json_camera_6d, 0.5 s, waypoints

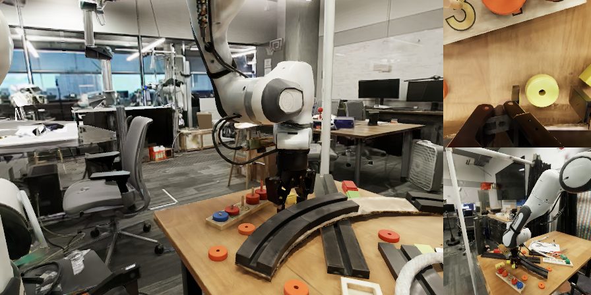R 167 155 650, 2 98 21, 86 -12 49, 54. Camera 305, -2 -98 -21
{"arm": {"position": [0.167, 0.155, 0.650], "rotation": [-0.506, -0.173, 0.845, 0.863, -0.120, 0.492], "gripper": 0.054}}

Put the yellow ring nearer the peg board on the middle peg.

{"arm": {"position": [0.165, 0.155, 0.649], "rotation": [-0.506, -0.170, 0.845, 0.862, -0.111, 0.494], "gripper": 0.014}}
